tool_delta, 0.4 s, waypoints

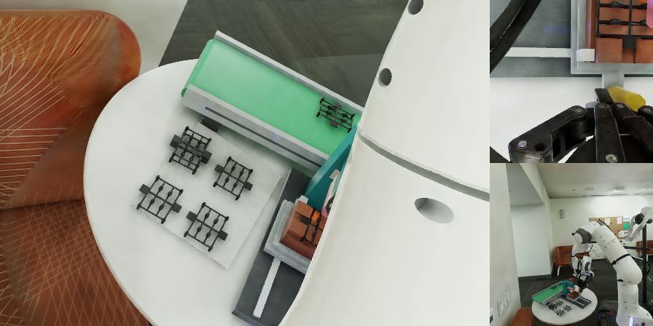R 464 644 479, -16 97 19, 32 -13 94, 1. Camera 702, 30 69 66, 92 -40 0

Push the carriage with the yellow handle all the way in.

R501519501503501502499
